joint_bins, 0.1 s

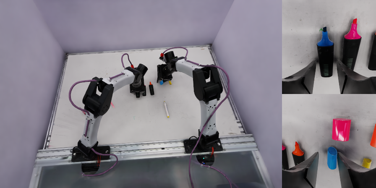R joints 16 123 89 -30 -14 14, 437 -129 22, 31 34 -89, 14 -94 -31, 37. L joints -37 126 94 -43 -9 -36, 363 31 17, 30 -3 -95, -2 -100 3, 39. Camera -137 27 889, 48 -2 -87, -7 -100 -2

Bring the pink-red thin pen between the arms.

128 125 134 118 128 128 110 128 126 135 119 128 128 116
